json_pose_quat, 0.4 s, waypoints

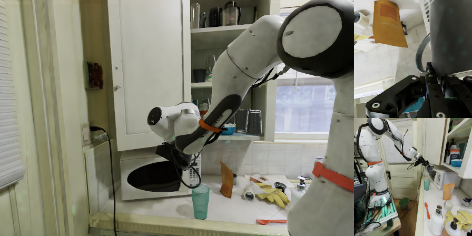R 583 -53 327, 40 -73 -55, 91 35 21, 8. Camera -83 414 569, 86 -50 -10, -50 -86 -2
{"arm": {"position": [0.583, -0.053, 0.327], "rotation": [0.434, 0.539, 0.697, -0.188], "gripper": 0.008}}

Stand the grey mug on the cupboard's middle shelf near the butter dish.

{"arm": {"position": [0.531, -0.124, 0.506], "rotation": [0.459, 0.463, 0.743, -0.149], "gripper": 0.000}}
